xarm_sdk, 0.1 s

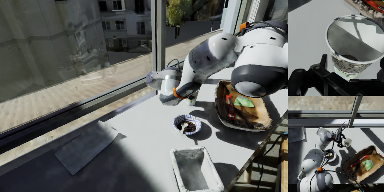R 600 -277 74, -38 -72 -58, -89 45 2, 88. Camera 318 566 648, 50 -66 -55, -82 -57 -5
arm.set_servo_cartesian([600.4, -276.6, 73.9, 177.9, -54.3, -114.9])
arm.set_gripper_position(850)

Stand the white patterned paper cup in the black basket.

arm.set_servo_cartesian([592.8, -290.3, 69.1, 180.4, -55.0, -116.9])
arm.set_gripper_position(846)
